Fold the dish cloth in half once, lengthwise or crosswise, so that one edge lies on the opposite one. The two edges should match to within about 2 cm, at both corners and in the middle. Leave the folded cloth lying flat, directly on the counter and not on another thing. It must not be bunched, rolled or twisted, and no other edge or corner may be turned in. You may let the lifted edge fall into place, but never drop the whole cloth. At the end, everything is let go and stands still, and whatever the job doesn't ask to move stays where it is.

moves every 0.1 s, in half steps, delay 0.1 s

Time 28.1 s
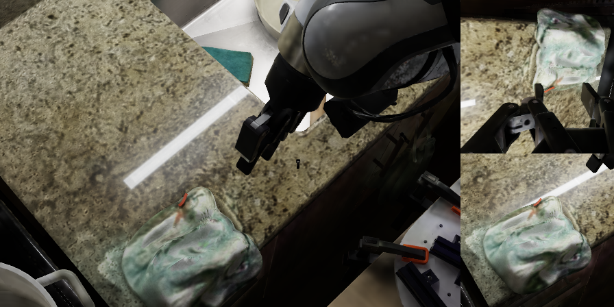C564 R509687339465586464441450437047e619561326

R468546498495504506493
R466540498495504506495
R470536499497502505500
R473530502497502505500
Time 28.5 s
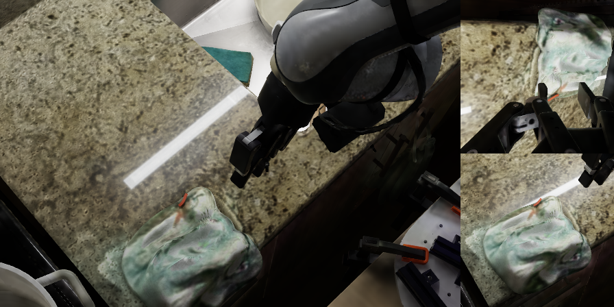C564 R506694337463585461441447439039e610561329

R476524503
R478520505
R478518505499502504500
R480518502
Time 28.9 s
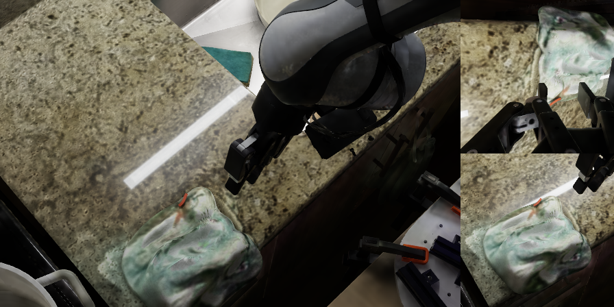C564 R504698336463584460441445441039e605562331

R480518504
R485514505
R485508507
R487502506
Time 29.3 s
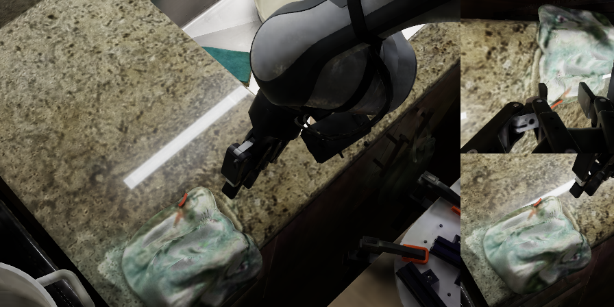C564 R503701336462583459441444441039e602563332

R488500508
R490498507
R490498507
R493500504
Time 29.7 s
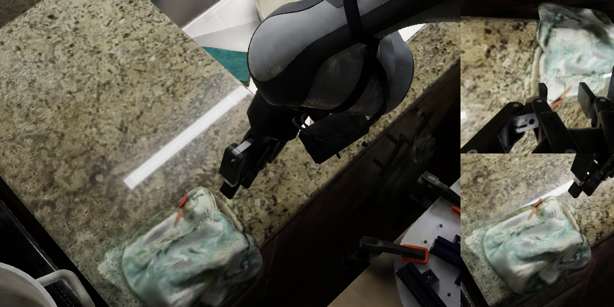C564 R503701336462583459441444441039e601563332

R495500504
hold
hold
hold
